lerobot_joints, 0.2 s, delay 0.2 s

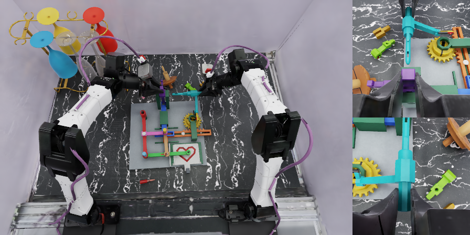R joints 6 133 118 -64 -60 -80, 468 -128 128, 0 86 -51, 100 3 5, 16. L joints -14 123 98 -16 69 41, 460 39 175, 4 -97 -24, -100 -3 -2, 16. Camera 73 -3 839, 37 -2 -93, -2 -100 1
{"right_j1.pos": 5.5, "right_j2.pos": 133.0, "right_j3.pos": 118.2, "right_j4.pos": -64.0, "right_j5.pos": -59.7, "right_j6.pos": -80.3, "right_grip.pos": 18, "left_j1.pos": -14.0, "left_j2.pos": 123.2, "left_j3.pos": 97.8, "left_j4.pos": -16.5, "left_j5.pos": 69.2, "left_j6.pos": 40.9, "left_grip.pos": 18}

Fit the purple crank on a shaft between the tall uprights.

{"right_j1.pos": 7.3, "right_j2.pos": 131.0, "right_j3.pos": 115.3, "right_j4.pos": -59.3, "right_j5.pos": -59.8, "right_j6.pos": -77.1, "right_grip.pos": 0, "left_j1.pos": -14.2, "left_j2.pos": 123.4, "left_j3.pos": 96.0, "left_j4.pos": -14.4, "left_j5.pos": 68.4, "left_j6.pos": 40.3, "left_grip.pos": 0}
